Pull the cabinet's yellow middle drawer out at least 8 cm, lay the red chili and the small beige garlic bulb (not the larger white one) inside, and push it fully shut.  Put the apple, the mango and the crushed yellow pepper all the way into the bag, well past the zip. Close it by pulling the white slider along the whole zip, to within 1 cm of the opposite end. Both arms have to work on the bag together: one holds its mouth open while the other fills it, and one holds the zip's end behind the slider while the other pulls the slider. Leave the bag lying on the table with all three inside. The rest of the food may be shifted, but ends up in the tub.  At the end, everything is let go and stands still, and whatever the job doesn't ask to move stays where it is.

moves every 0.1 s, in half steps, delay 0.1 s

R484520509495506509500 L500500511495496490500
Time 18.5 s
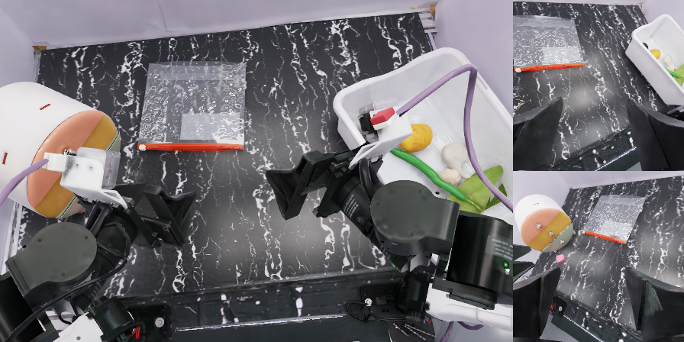C569 R518621302446528579582540542085 L470628295534534588592470476085

R467538520491510518500 L502500524490492480500
R442570537484518533493 L504500544486486463489
R423586549478526545493 L512500555480482448489
R411586560475532557491 L522496563479482439485
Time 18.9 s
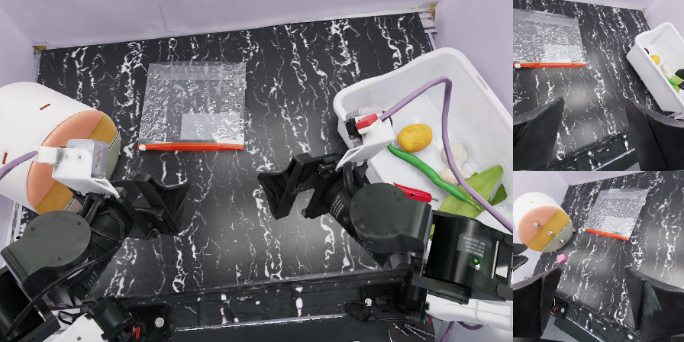C569 R513630303447531579581545537081 L468629299530536588591462485079

R409574565477538566500 L528490563479484433492
R412562568478542573493 L530484564482484430488
R413556571479542575495 L528480563483482428493
R415556572481544578493 L528478565483482428488
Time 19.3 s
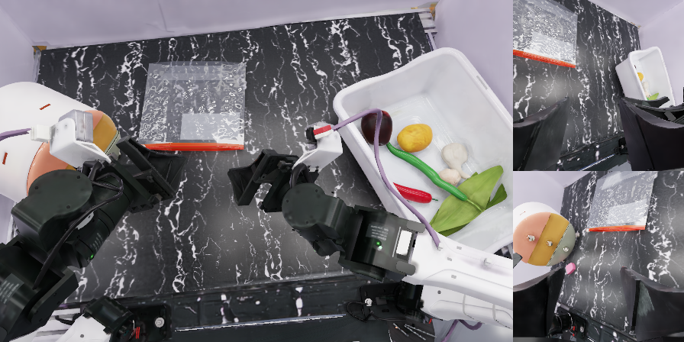C569 R500649310452534581575564518072 L468632308528539588579438503064

R417558572481544578500 L525476566483482428492
R419562571479544575493 L523474568484480426488
R422562570479544575495 L521472567486480427493
R424560571479544575493 L521470567486478427488
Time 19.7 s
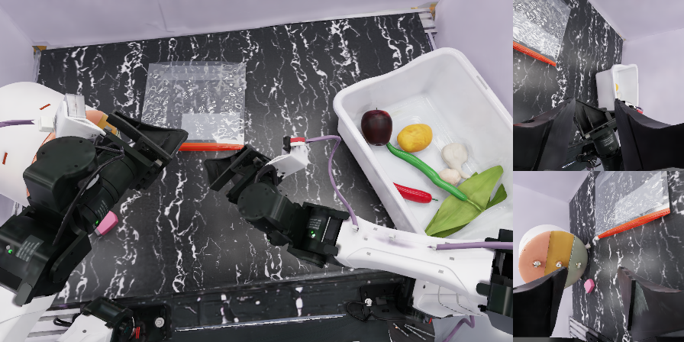C569 R486666318458533584557582496065 L470633318529542586555419521051

R421552572481544576500 L518470568485478429492
R422542576483544577494 L516470567485476429488
R428540578484542575500 L514464569487476430493
R445546578489536562500 L511456563491476431490
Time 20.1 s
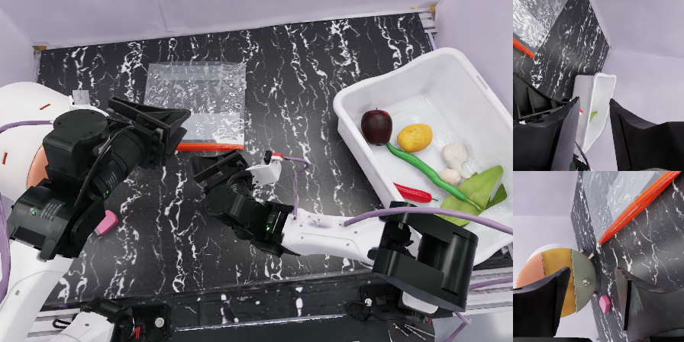C569 R473683326464536586532591476058 L471636328530545584526411538037

R459552579495528549500 L510452561493478436494
R474548573500520536500 L510450550498482446493
R480542567502516530500 L509446541503486456500
R484524556504512525500 L507442528507492469500
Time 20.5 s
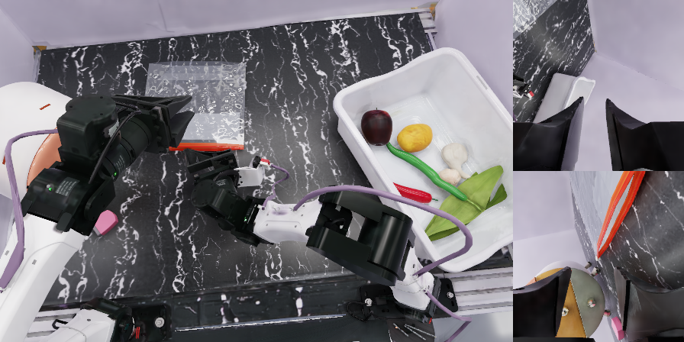C569 R467697335468536588513593467057 L472638335530546583498413549028

R482510545505508523500 L504442518512496479500
R487494531504506518500 L502444513514498486500
R490486522504504514500 L502450511514500490500
R494484517502504511500 L501452509513500492500
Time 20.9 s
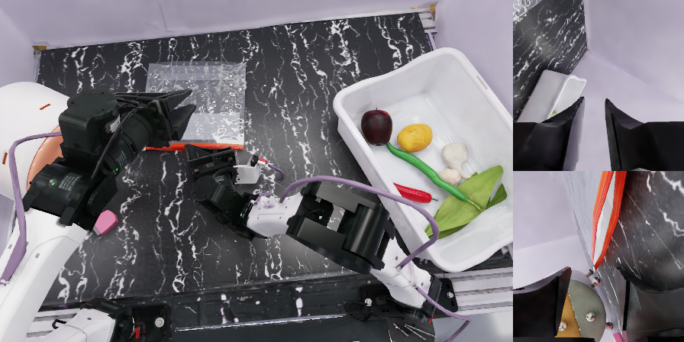C569 R465701339469533589506594467057 L473636337531545584490414550027

R497488514503504510500 L501454509513500492500
R499490515504504508500 L502458507511500493500
R499490515504502508500 L502472505508500496500
R500492513502502505500 L501486503
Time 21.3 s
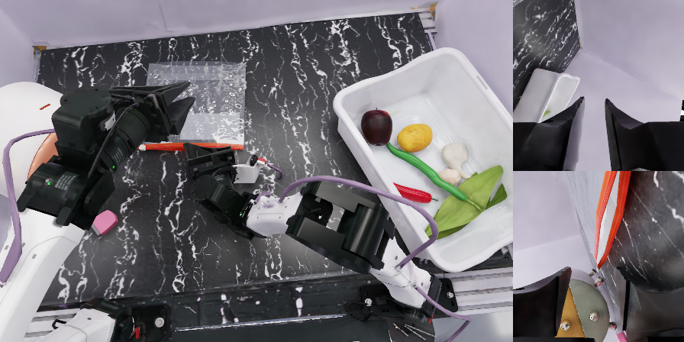C569 R464700340469532589504594467057 L473631338532540586487412546027

R500494511
R499496504 L500506500
L500506500
L500506500
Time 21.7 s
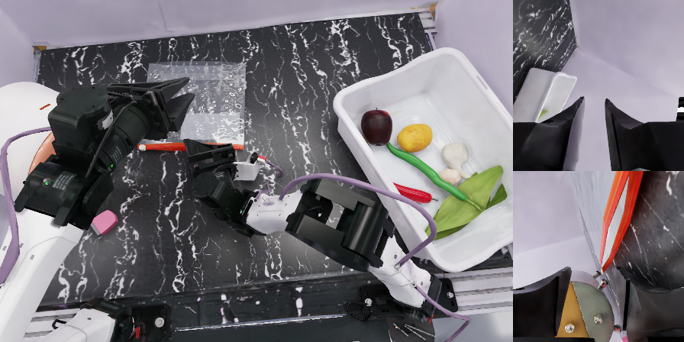C569 R464699342469531590502595468057 L473630339533539586487411545027

R501504498 L500506500
R501504498 L500506500
L500504500
L501504498
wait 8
R507502505500502500500
R511502512
R515502518500506500500
R519502524500506500500
R522502527500508500500
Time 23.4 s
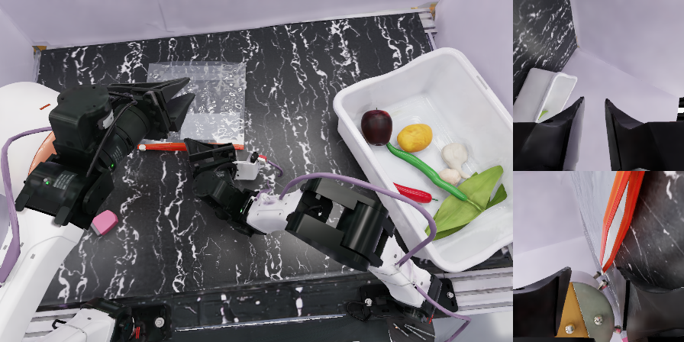C569 R465699343469531590501595468057 L473630339532539586487412545027

R524500528500508500500
R522500527500508500500
R522500527500508500500
R510500525500504500500
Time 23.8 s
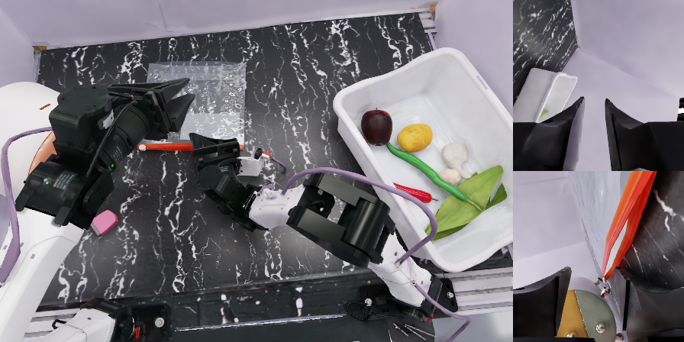C569 R467699346472531591500595468057 L473630339532539586487412545027

R502502524500500500500
R493502521
R486500521500494500500
R486502521500492500500
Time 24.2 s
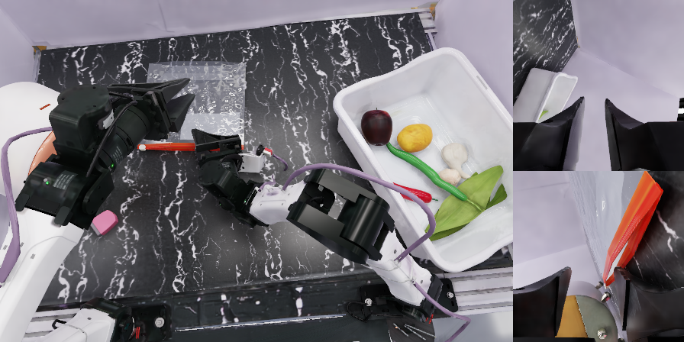C569 R468700349473531591500595468056 L473630339532539586487412545027

R487504519501492498500
R490504517501494498500
R492506512501496496500
R495506507
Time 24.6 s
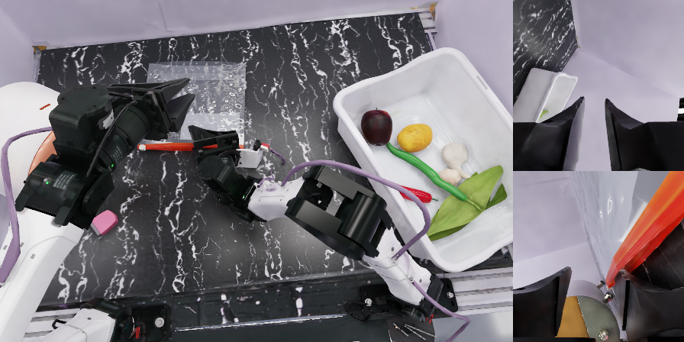C569 R466700351470530590499595468056 L473630339532539586487412545027

R498506506
R500506506
R500506506
R501506504
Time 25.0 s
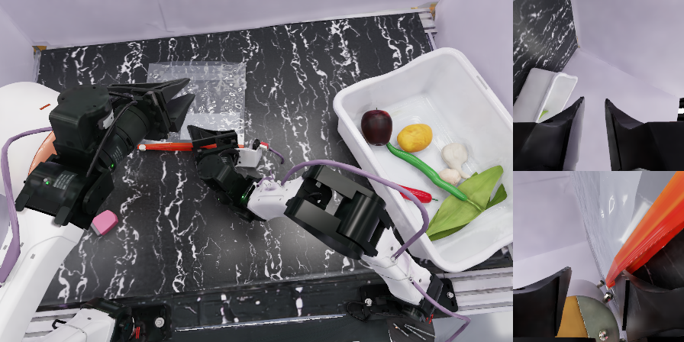C569 R465700351469530590500595469056 L473630339532539586487412545027

R502506505
R503506503
R504504501
R504504501
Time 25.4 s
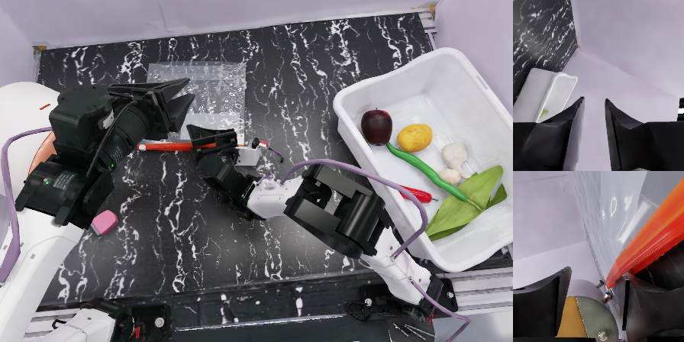C569 R465700352469530590501595469056 L473630339532539586487412545027

R504504499
R504504499
R503504499
R503504499
R503504499
R503504499
R503504499498500499460
R503504499498500499460
R502500501498500499460
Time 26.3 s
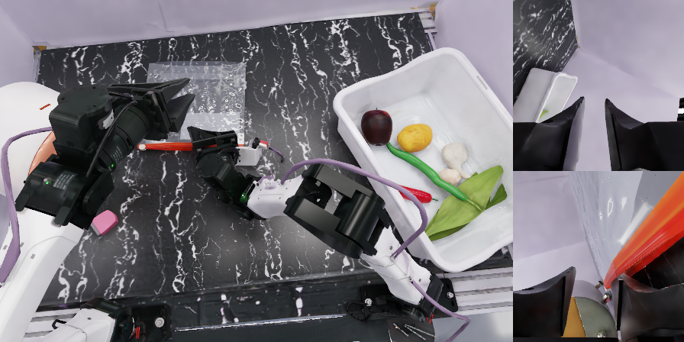C569 R466701352469531590502595468031 L473630339532539586487412545027

R499492497501500503482
R497490497501500503488
R497488497
R496488499
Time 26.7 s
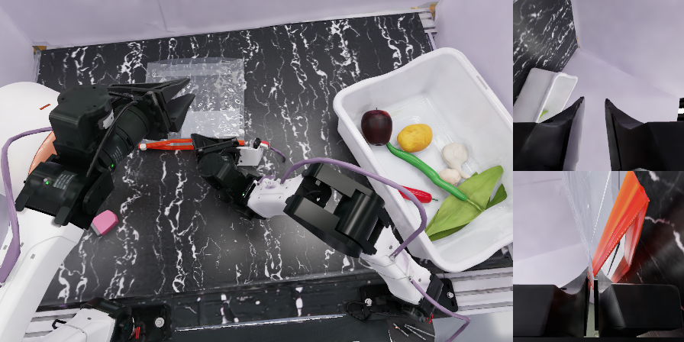C569 R466702352470532590503594467002 L473630339532539586487412545027

R496488499
R508470501 L495514507506494496500
R520452505 L493526513512488491500
R531434509 L489544524521480484500
R539410516502500505499 L487538538531470477500
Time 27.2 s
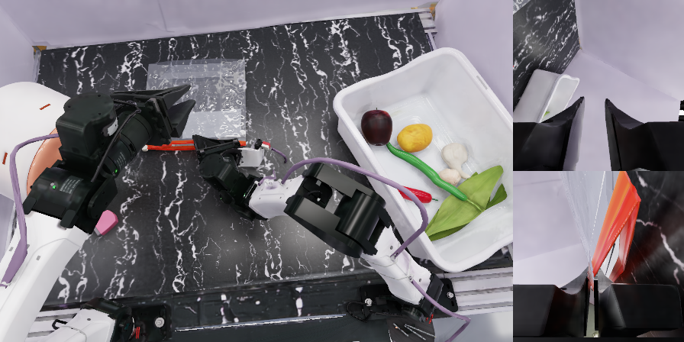C569 R468702351470533590504594466002 L472636338531540586485412546027

R549398524506496506499 L487532542540466472500
R559402525509494505499 L485522543547462468500
R568420524509490503499 L483520543544468473500
R570428525512486502499 L484526539537476479500
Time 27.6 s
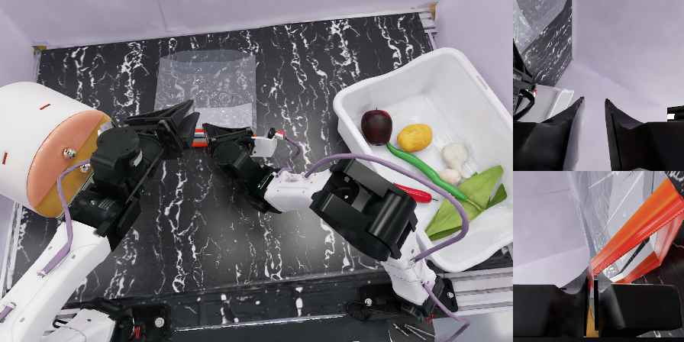C569 R476692355470532590502594467002 L471652341522530593472411536027

R551436518513486505499 L487506531529484485500
R541430517515486505499 L490510522526490488500
R533426514516484508499 L492520516522492491500
R524430509514486507499 L492528512517494493500
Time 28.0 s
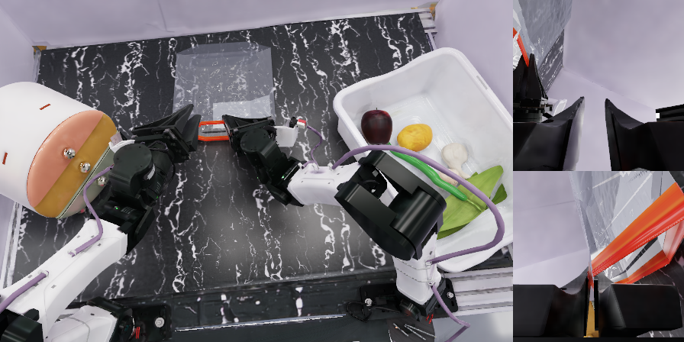C569 R487689358468533589505594467002 L470660344517522596466410527027

R524432511514488507499 L492546510512496496500
R514436507514490507499 L494538511515496495500
R509442503514490507499 L495534509515496495500
R506448502513492507499 L495532509514496496500
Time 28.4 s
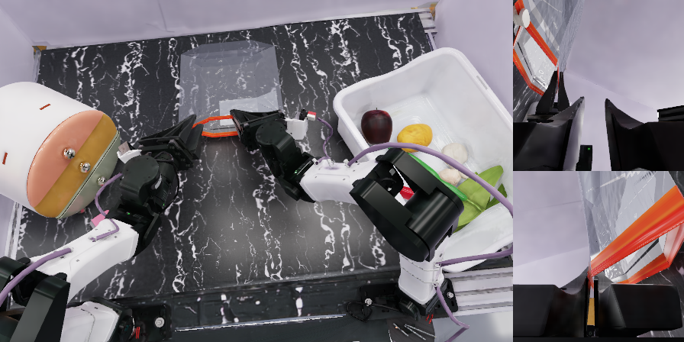C569 R492686360464531588506595469002 L470671344517521596465410526027

R501450503513494507499 L493516508514496496500
R497450501513496507499 L492504510517496495500
R497450501513496507499 L493502508514496496500
R497452501512496508499 L493502508511496498500
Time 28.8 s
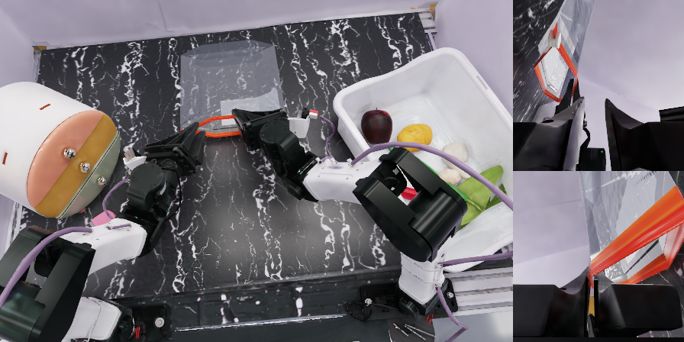C569 R492686360463531588506595469002 L470678344517520596464410525027

R497452501512496508499 L493498508510496497500
R499454504510498508499 L491498507510496497500
R499468504509498505499 L491502507507496498500
R499486502 L492510506506496500500
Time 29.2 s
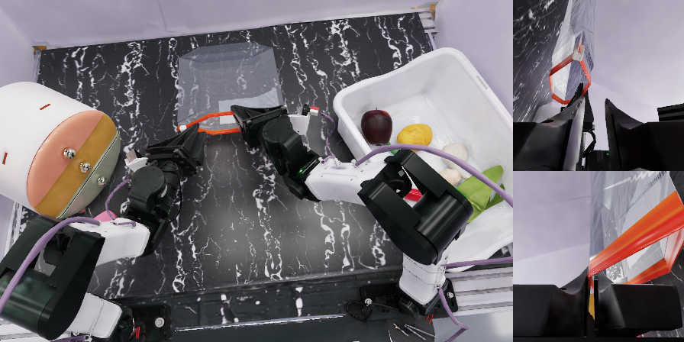C569 R492681360461526588504596473002 L470679344517518597464410523027

L491512507504496499500
R500508500 L491506507504496499500
R500510500 L492500506506496500500
R502510501 L492494506507496498500
